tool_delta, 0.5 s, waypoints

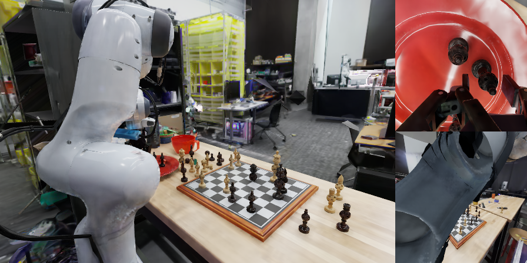R -280 387 936, -1 100 1, -91 -1 40, 42. Camera 431, -1 26 97, 100 3 0

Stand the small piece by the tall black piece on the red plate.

R526408401500501507500
